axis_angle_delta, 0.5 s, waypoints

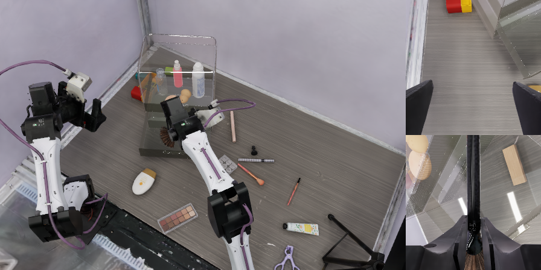R 335 122 185, 66 18 -73, -36 -78 -52, 16. L 194 365 275, 87 1 -50, 0 -100 -1, 89. Camera -231 -288 1215, 47 28 -84, 51 -86 0

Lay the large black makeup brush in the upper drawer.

right position: 0.8 3.2 -4.0; rotation: 0.16 -0.17 -0.97 11.6; gripper: 0.0
left position: 0.0 0.0 0.0; rotation: 0.22 0.21 -0.95 0.1; gripper: 8.9
